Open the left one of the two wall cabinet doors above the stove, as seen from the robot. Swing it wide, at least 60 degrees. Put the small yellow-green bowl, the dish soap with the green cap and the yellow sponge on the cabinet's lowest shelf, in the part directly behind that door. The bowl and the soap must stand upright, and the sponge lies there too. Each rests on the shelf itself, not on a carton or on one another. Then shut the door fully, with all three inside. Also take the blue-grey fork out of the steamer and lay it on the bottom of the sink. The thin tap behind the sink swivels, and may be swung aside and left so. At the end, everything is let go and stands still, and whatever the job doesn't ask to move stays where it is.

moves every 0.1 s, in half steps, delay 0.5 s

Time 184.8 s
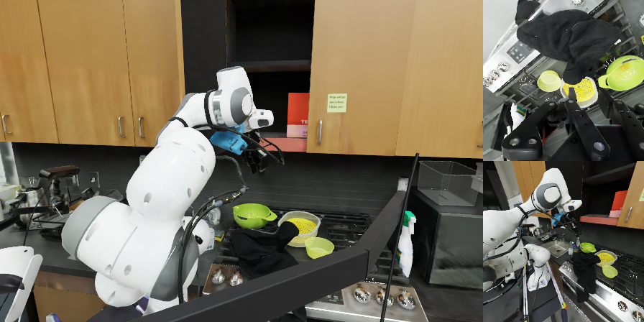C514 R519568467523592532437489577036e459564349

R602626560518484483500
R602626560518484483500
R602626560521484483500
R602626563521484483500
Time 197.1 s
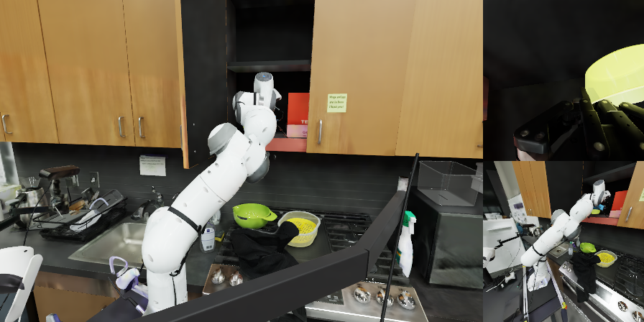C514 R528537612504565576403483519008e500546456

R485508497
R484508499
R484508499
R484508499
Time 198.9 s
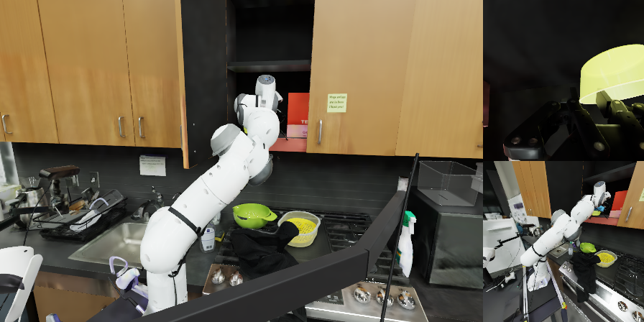C514 R528537609501564577403483516032e502546451

R417544318493444481510
R408566327494438487510
R398598353494436491516e544574368
R391620375495434497508e545584388
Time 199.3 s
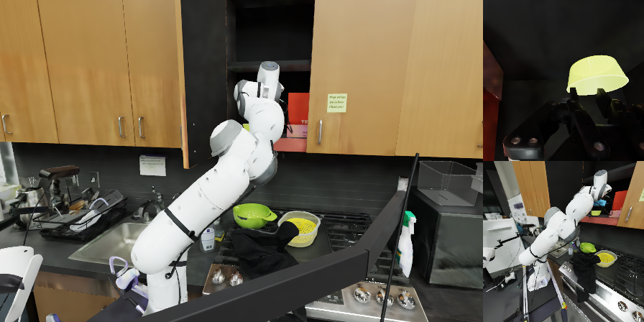C514 R525528589496566575400491503032e504542435

R387642403496438499514
R383654423496442502507
R382660443498446506513
R386662458500450507507
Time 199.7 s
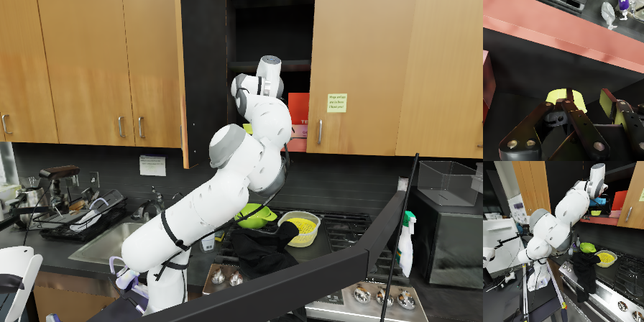C514 R517533563488573568402503480043e507544413

R395666478502456511505
R402664495507462512500
R408666504512466515500e535586487
R410664505515468517500e533592490
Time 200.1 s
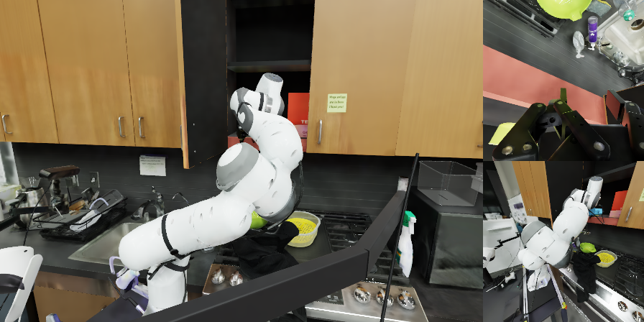C514 R504555549473577558412504453058e512555401

R415660501521470523500
R421656493526474527500
R428638489530476532500
R434622483532480535500e513626463
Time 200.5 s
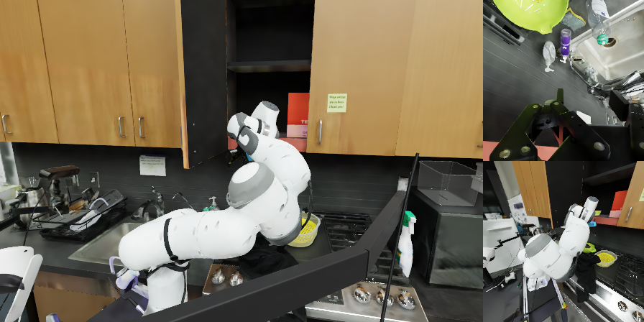C514 R490581545459577549424500435064e518566397

R447590482530484534500e503604463
R461568483528488530500
R476532489519494522500
R489506495513498516500e497526483
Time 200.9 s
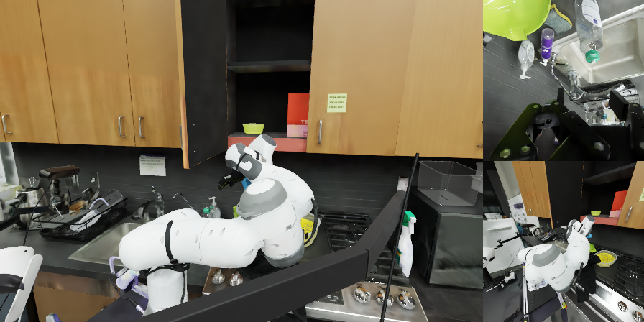C514 R479607545446571546434499425064e522578396

R496490499508500510500e497508491
R501488503506502506500
R502492501
R502494501
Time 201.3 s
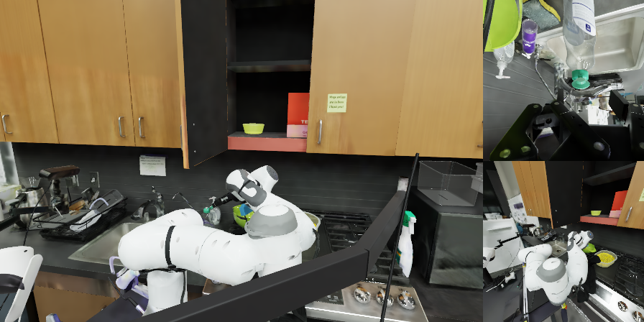C514 R471625542433557548442500419064e523592392

R503498499
hold
R503502499
R503504499
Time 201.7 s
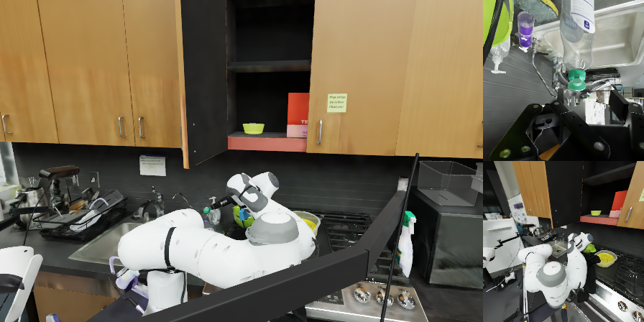C514 R470625542431553549443501418064e523595391

R500504500
R500504500
R500504500
hold
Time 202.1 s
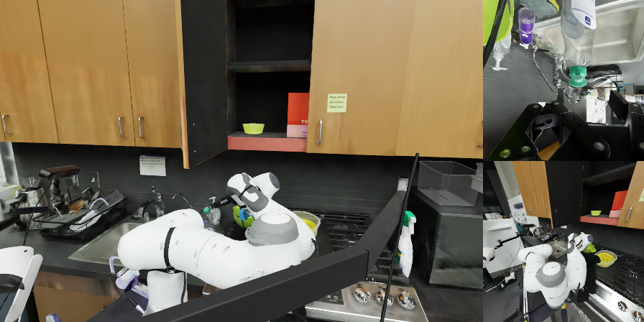C514 R470624542430551550442501419064e523595390

hold
hold
hold
hold
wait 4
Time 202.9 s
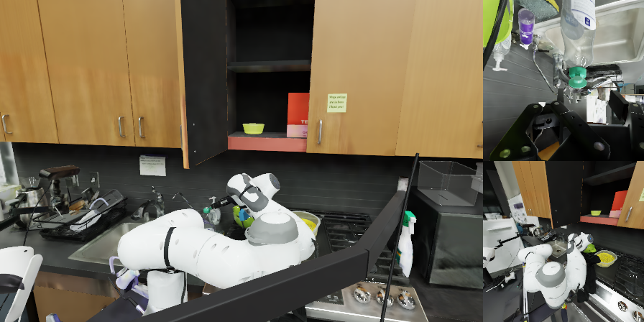C514 R470624542430551550442500419064e523595390

R484512513
R468526522
R446548538e519470558
R430564552e524464583
R431564553498500496500
R438558550496500495500
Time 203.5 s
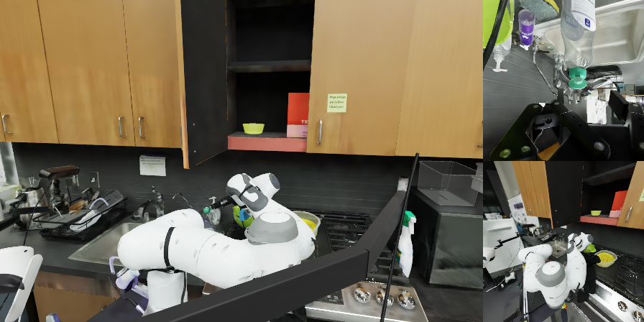C514 R470624542430551550442501419064e523594390

R460540536497500493500
R479528524497500493500
R497518515497502493500
R505512511
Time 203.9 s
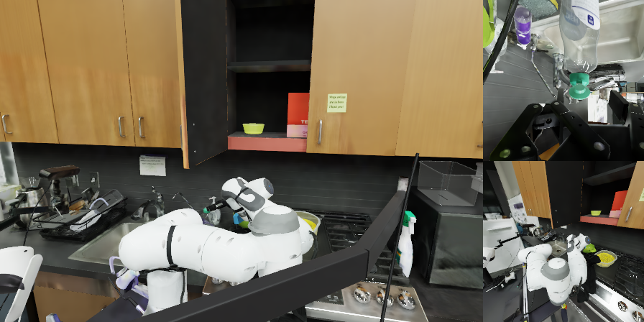C514 R463630547429549551441500419064e525593396

R506508509
R504508508
R502506508498502499460
R502506508498502499460
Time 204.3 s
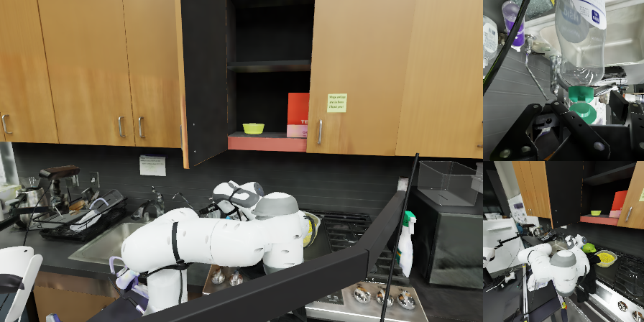C514 R455635551429550550442500418064e527589406

R499504509498502499460
R497502508499500502460
R497500508499500502460
R497502505500498500467e502498508
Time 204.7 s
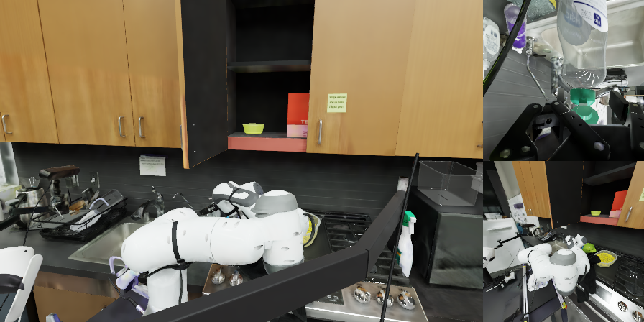C514 R456636552430551550442501419063e527588406

R501478503500498500470e498490499
R502452501500498500470
R500424500500498500470
R499402497
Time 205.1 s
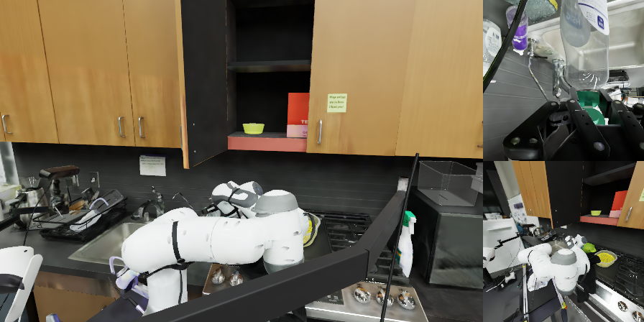C514 R456637552431552551441500419032e527588407

R498422492
R502452487
R503480485
R501490484
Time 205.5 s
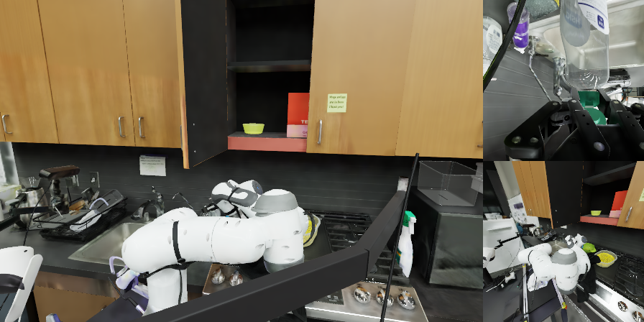C514 R455634554431551551441501419030e527587408

R501492484
R502490487
R502492489
R500496493
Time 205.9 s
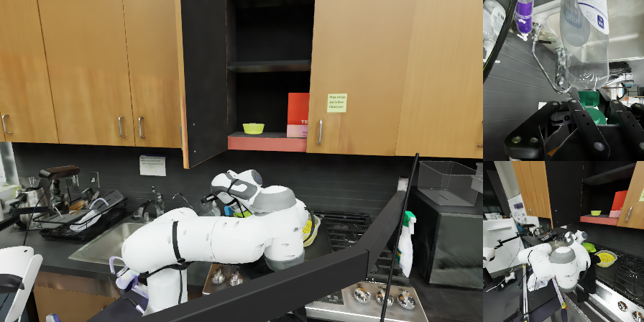C514 R455624555432551552441502420030e527585407

R498500496
R495502497
R496502499
hold
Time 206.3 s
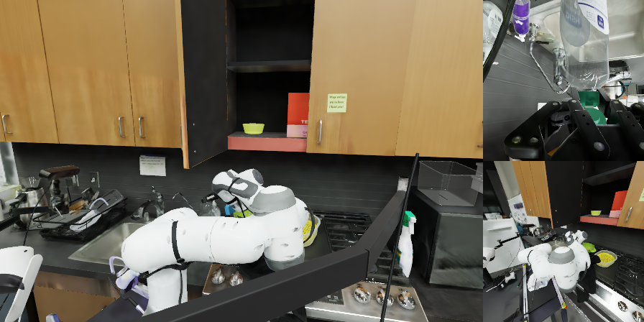C514 R456623554431551550441499419030e527584407

hold
hold
hold
R513480502502510504490
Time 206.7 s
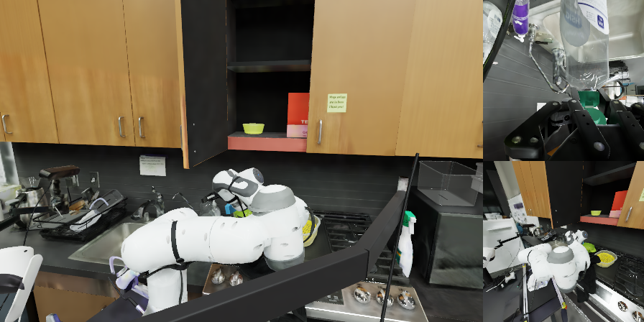C514 R455623553431552550441499419030e526584406

R527460503502518504490
R552422501503530509490
R572392500504540512490
R593368494504544515490
R605358490503546517490
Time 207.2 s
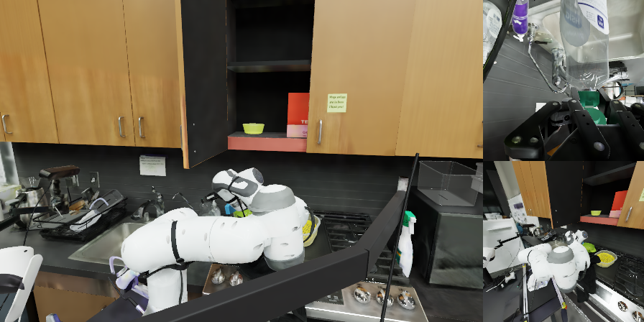C514 R455623553431552550442500419030e526583405

R611354487503542517490
R611354487505538518490
R605348490503530517490
R601340495503524517490
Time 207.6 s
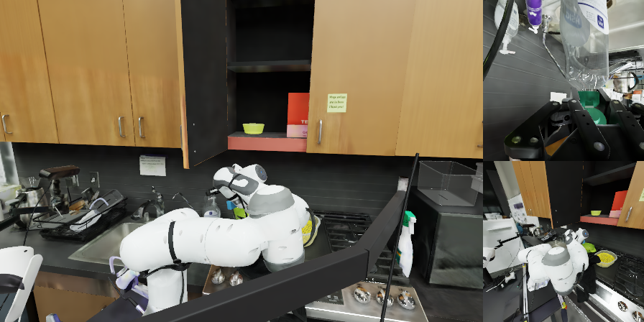C514 R463612554435547560432500427030e524582399

R592332496502516516490
R584328496500512514490
R577324496498506513490e498470521
R574320496497504512490
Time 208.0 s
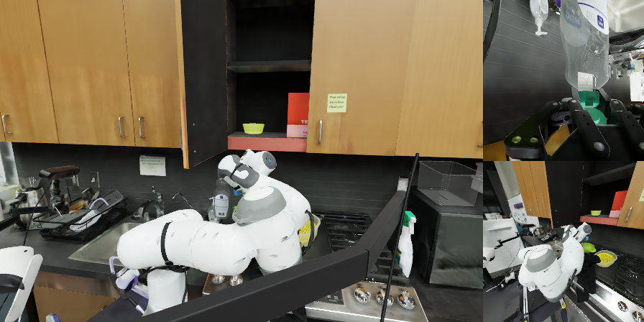C514 R479590552446541574419498442030e519578388

R569318500493502510490
R563314506491502506490
R553312514489504505490
R547308516488504504490
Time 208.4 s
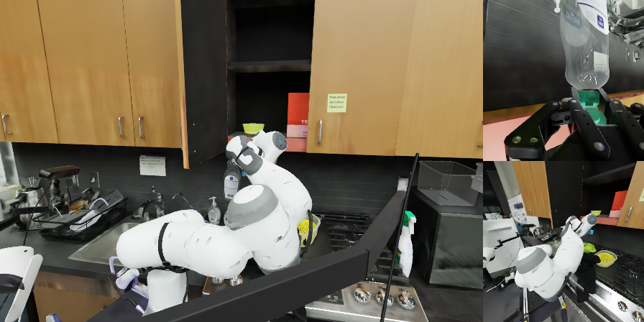C514 R492566550451536579414495449030e516574385

R538306518486506503490
R532304517486508503490
R526310527487512501490
R523318534487514498490
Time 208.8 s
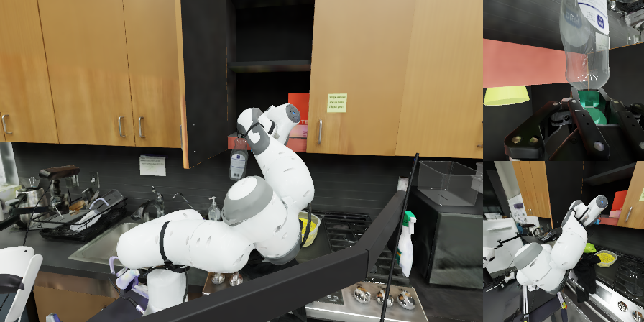C514 R501540547450534580414492450030e515569388

R518344555489520498490e434388607
R518366574491524496490e429396611
R515412601494530494490
R514448620496534492490
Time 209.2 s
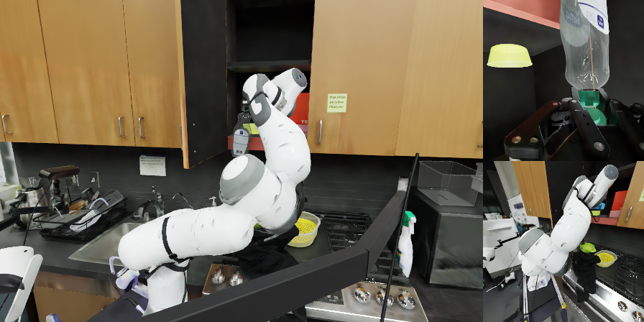C514 R504513547450536579414490450030e513557398

R515478630498538492490
R520494633501542491490
R526506613498538489490
R529512594495534489490
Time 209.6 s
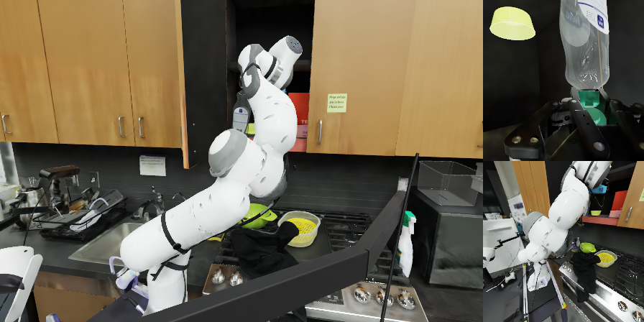C514 R503491554456538581411492455030e506544410

R536520558490526493490
R541526529489520495490
R543524512489514498490
R541524503491512499490
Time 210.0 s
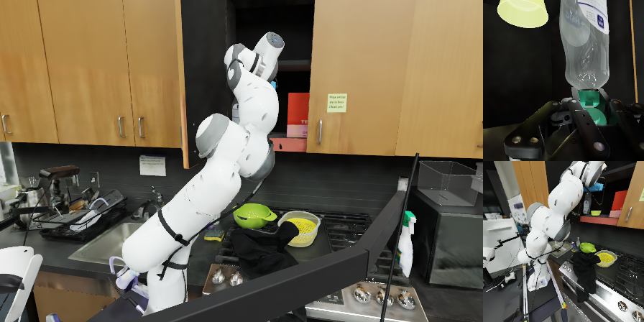C514 R499489572468541586406496467030e498535420

R539516499492510502490
R534510499494510501490
R532506499494510501490
R532506499494510501490
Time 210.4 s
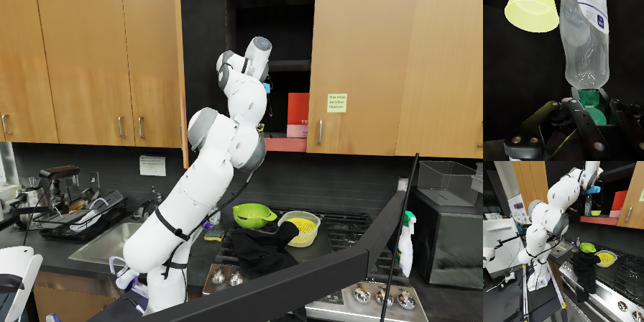C514 R499494581477546586403500474030e493531426

R532506499494510501490
R532506499494510501490
R527506499496508499490
R519506500496504499490
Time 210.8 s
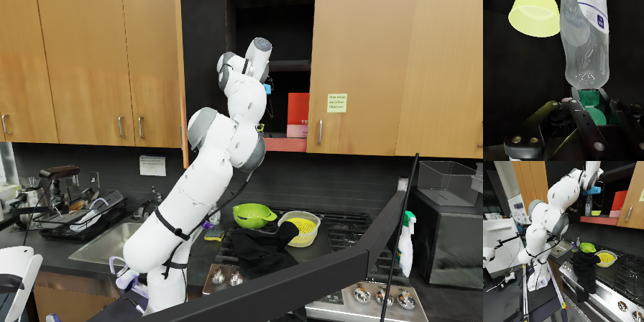C514 R500496581478547585403500475030e492531426

R509506501
R503506502
R501506503
R502506501
R502506501
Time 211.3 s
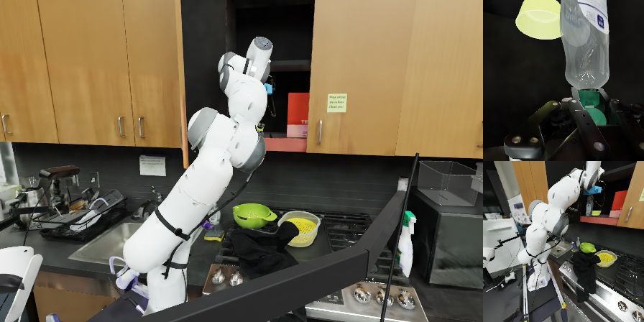C514 R503496581481548586402499479030e493531426

R502506501
R500506500
R500504500500500500534
R500504500500500500534
